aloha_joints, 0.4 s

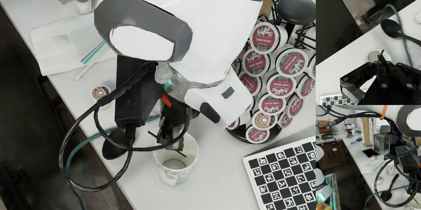R joints -43 19 -2 -95 -1 104 -9, 427 -422 167, -16 11 -98, 58 82 -1, 2. Camera 242 -663 719, 33 46 -83, 81 -59 -1
[-0.744, 0.329, -0.026, -1.664, -0.020, 1.808, -0.155, 0.02]

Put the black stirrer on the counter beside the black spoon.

[-0.738, 0.300, -0.031, -1.589, -0.019, 1.690, -0.158, 0.00]
